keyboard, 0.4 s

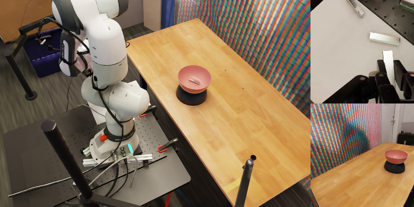R -221 1022 856, 49 84 -23, -38 -3 -93, 13. Camera 1079, 0 79 62, 100 0 0

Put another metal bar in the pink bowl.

> d63 r42 w6 i1 e1 j2 x13
